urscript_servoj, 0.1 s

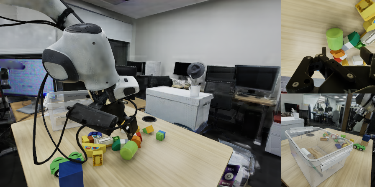R joints 4 4 -41 -138 48 150 -83, 456 -308 117, 41 7 -91, -12 99 2, 74. Camera 147 -606 371, 79 57 -24, 60 -80 5
servoj([0.0704, 0.0729, -0.7207, -2.4005, 0.8377, 2.6184, -1.4471])
rq_move(41)

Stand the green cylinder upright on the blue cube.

servoj([0.0376, 0.1518, -0.7185, -2.3500, 0.9351, 2.5949, -1.5778])
rq_move(40)
